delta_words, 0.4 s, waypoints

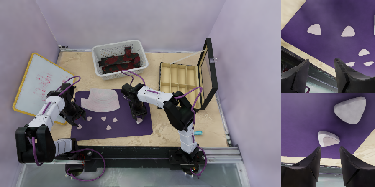R 32 953 370, 4 100 1, 96 -4 27, 34. L -298 913 327, 0 100 -1, 60 1 80, 44. Camera 990, 4 87 49, 100 -4 0

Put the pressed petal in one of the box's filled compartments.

R down 7 tipnear 1 cw 1 L right 0 tipaway 0 close 1
